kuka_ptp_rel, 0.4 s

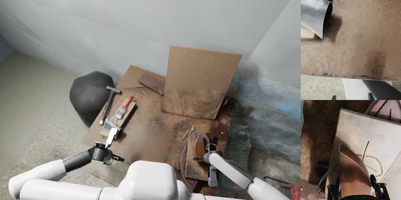R joints 101 93 -131 -132 -60 -42 48, 265 -302 115, 22 2 -98, -12 99 0, 62. L joints -54 84 87 -134 -128 39 47, 227 228 106, 6 -19 -98, -17 -97 18, 69. Camera 18 25 1260, 49 1 -87, 7 -100 2

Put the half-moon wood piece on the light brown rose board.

R: PTP_REL {A1 -0.98, A2 -1.22, A3 -1.10, A4 0.92, A5 -1.58, A6 1.88, A7 -1.33}
R: GRIP(41.6)
L: GRIP(70.0)
